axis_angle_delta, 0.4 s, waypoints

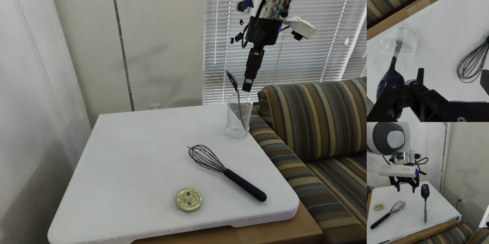R 622 -38 229, 12 4 -99, -46 89 -2, 77. Camera 323 462 433, 66 -57 -50, -67 -75 -3

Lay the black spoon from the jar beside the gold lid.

position: 8.2 -7.2 4.0; rotation: 0.18 -0.07 0.98 16.9; gripper: 7.6
